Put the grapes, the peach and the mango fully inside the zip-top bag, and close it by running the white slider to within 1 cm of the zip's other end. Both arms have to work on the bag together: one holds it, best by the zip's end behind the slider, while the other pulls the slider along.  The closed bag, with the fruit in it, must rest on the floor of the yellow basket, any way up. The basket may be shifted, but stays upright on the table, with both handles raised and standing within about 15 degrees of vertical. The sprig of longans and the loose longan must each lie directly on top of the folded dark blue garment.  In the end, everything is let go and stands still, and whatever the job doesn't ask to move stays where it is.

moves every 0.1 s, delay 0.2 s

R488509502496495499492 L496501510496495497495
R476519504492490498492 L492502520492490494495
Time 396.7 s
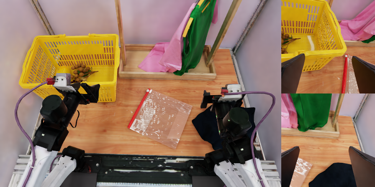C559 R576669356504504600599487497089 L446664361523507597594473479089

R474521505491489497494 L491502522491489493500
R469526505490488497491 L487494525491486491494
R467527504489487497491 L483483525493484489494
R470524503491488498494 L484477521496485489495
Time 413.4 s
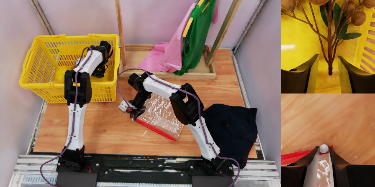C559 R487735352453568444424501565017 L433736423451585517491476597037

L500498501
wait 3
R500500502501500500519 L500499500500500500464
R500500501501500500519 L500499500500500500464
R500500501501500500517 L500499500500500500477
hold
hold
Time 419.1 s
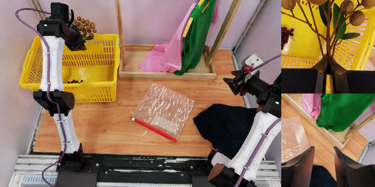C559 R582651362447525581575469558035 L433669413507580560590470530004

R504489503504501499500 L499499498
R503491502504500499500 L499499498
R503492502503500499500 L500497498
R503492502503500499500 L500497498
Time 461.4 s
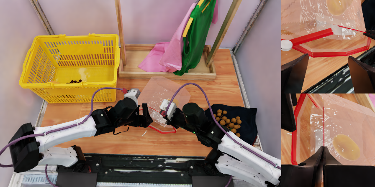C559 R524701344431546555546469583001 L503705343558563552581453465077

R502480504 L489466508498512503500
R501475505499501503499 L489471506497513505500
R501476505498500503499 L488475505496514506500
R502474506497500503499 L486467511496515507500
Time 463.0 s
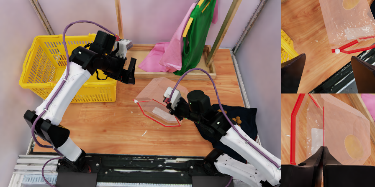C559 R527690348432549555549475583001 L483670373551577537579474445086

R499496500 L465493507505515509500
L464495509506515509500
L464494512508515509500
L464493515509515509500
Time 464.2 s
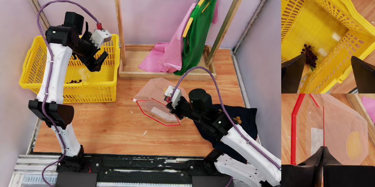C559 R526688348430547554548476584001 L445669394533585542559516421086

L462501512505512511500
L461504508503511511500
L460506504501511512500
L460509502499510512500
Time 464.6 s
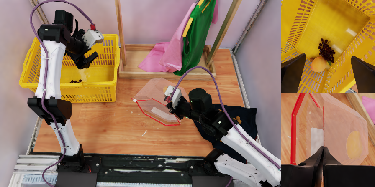C559 R526688348430547554548476584001 L434671399527586543551525418086

L460511499498509513500
L472508498498507509500
L471510497497507509500
L470516496494507510500
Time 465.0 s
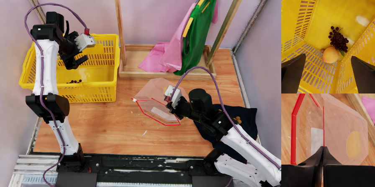C559 R526688348430547554548476584001 L420674401517589541540532414086

L463522496492506511500
L470521495492505508500
L470522495491505508500
L469520496491505509500
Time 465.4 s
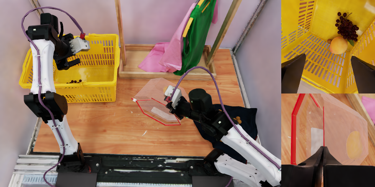C559 R526688348430547554548476584001 L408678401507593537531533411086

L464523496490506510500
L471519495491504507500
L473523494493504506500
L475527494494504505500
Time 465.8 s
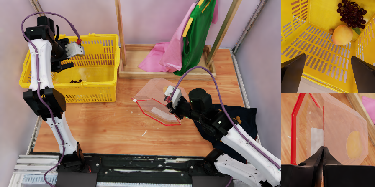C559 R526688348430547554548476584001 L399683402499595531525530408086

L474531495495504505500
L475529498499503504500
L478529500503502503500
L484528501504502501500
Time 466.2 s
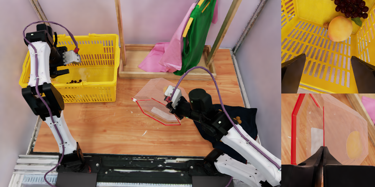C559 R526688348430547554548476584001 L389696400493598520520521404086

L490514502506502501500
L491505504508501500500
L494502503508501500500
L495504500507500499500
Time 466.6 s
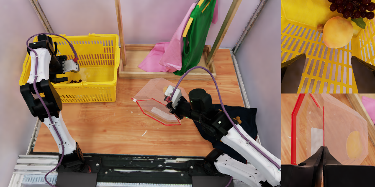C559 R526688348430547554548476584001 L385708399492598518518519403086

L496503499506500498500
L497500499506500498500
L499497499505500498500
L501497498505500498500
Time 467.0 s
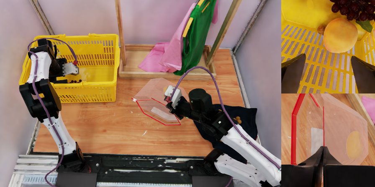C559 R526688348430547554548476584001 L382713400490598520517521404086

L501496497504500497500
L501497496504500497500
L501497496504500497500
L502496496503500497500
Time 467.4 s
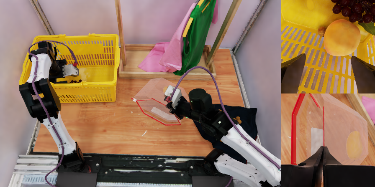C559 R526688348430547554548476584001 L381716400490597521517523404086

L504493496503500497500
L504490497504499497500
L505490496503499497500
L505490496503499496500
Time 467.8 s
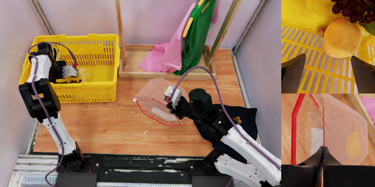C559 R526688348430547554548476584001 L380717400489597522516523404086

L505491495503499496500
L505491495502499496500
L505493496502500497500
L504496497
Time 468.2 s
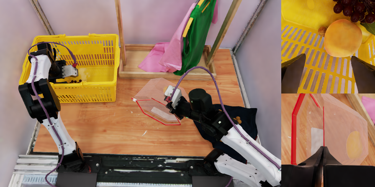C559 R526688348430547554548476584001 L380716400490597523517524404086

L503501497
L502504498
L501504498
L500503499
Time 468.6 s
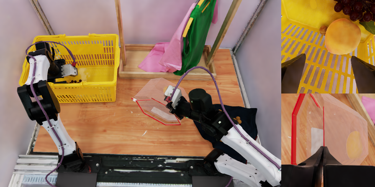C559 R526688348430547554548476584001 L381714400492596525517527405086

L500503499
L499502500
L499502500
L499502500
L499502500
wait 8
L498513498492500498500
L496525496485500495500
L494533494479500493500
L494531494479500493500
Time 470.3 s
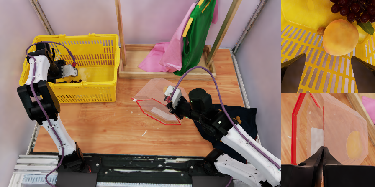C559 R526688348430547554548476584001 L381716399493597522518523404086

L497518493485501495500
L499510493490501497500
L500506493494502498500
L498505496497502499500
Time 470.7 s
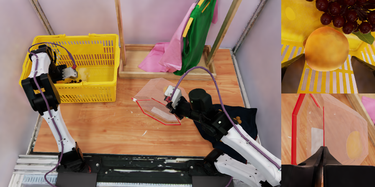C559 R526688348430547554548476584001 L379728398500600503521503402086

L496506499498502500500
L497508500
L498510500498503500500
L499512500499503500500
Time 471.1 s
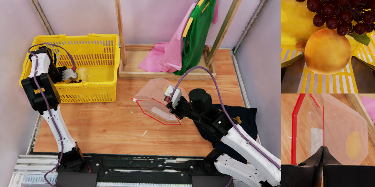C559 R526688348430547554548476584001 L379730396501600499521499402086

L499513500499503500500
L499513499
L499509500
L499507501
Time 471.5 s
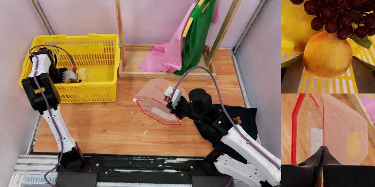C559 R526688348430547554548476584001 L379732396501600499521499402086

L499506500
L499505500
L499505500
L500505499
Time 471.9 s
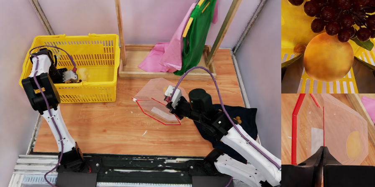C559 R526688348430547554548476584001 L379733396501600500521499402086

L500505499
L500503499
hold
hold
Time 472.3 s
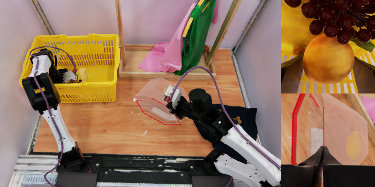C559 R526688348430547554548476584001 L379734396501600499519498402086

hold
L500500500500500500478
L500500500500500500478
L500500500500500500483
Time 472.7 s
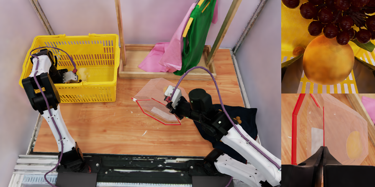C559 R526688348430547554548476584001 L378734396501600498518498402084

L500500500500499500485
L500500500500499500485
L500500500500499500485
L504483503
L507467505501499500490
L514449509505498499490
L521435514509497498490
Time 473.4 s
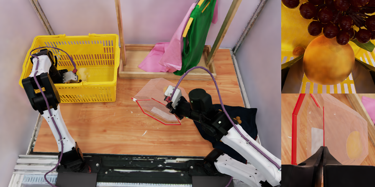C559 R526688348430547554548476584001 L379733396501600498518498402080

L532428515513496496490
L543420517517496494490
L537432513515497495490
L539427512517496494490
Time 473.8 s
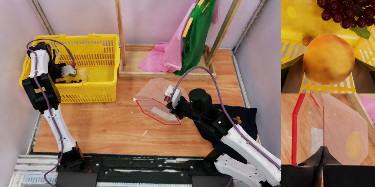C559 R526688348430547554548476584001 L382721400502600503522503402080

L540426512518494493490
L548424511519492489490
L542435508516494491490
L547434504516494488490
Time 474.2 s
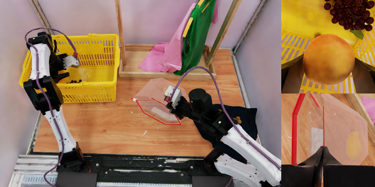C559 R526688348430547554548476584001 L389708403505599513525511404080

L552437499515492483490
L560435497517491479490
L551443497515493482490
L555440495515493480490
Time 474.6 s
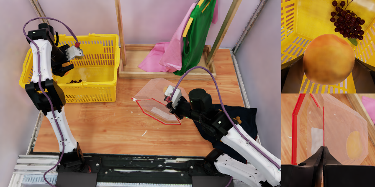C559 R526688348430547554548476584001 L400697405513597523533517407080

L558441495514492477490
L565439495513491474490
L554445496512493479490
L556440494512493478490
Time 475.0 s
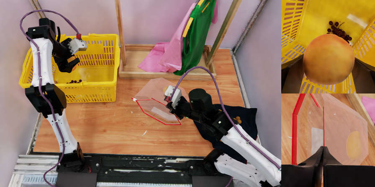C559 R526688348430547554548476584001 L414686404527591532546517413080

L554445489511492479490
L558448486511492478490
L557451485512493479490
L556457483511492480490
